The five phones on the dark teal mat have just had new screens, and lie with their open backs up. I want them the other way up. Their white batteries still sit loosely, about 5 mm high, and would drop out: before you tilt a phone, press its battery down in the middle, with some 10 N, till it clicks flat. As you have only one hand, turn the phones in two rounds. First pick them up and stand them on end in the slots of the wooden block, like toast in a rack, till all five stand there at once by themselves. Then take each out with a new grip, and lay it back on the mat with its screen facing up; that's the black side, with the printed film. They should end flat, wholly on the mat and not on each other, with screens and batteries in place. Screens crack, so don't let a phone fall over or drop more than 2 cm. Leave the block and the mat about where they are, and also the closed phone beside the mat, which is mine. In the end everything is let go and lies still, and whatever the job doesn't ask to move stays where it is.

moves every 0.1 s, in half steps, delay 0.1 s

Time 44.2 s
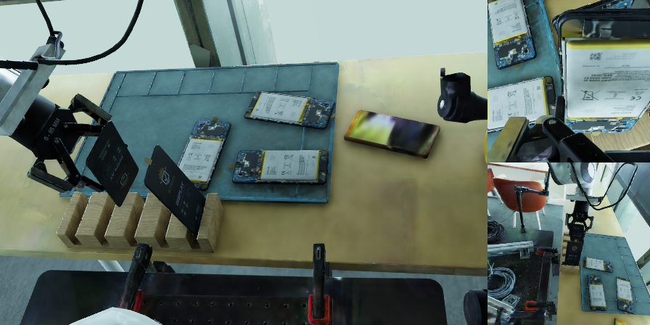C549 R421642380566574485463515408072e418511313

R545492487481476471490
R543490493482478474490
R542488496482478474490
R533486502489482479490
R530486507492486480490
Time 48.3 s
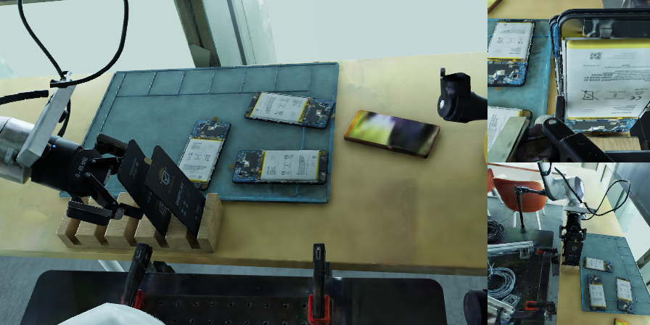C549 R432651374584552487486498401072e411521318

R498528510
R500522511
R500518511
R500516513
R500514513
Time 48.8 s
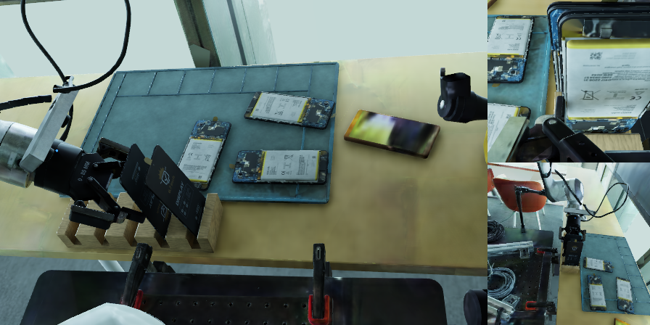C549 R432653374584552487486498401072e411522319

R500516511
R501514509
R502510505
R501506503
hold
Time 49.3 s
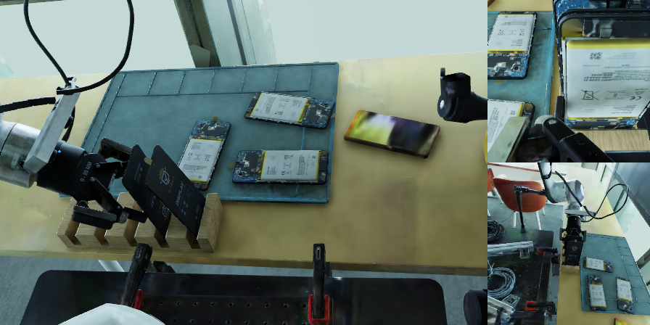C549 R432655375584553487486499401072e410523319

hold
hold
hold
R498498499500500500517
R498498499500500500517
R494496500502500501517
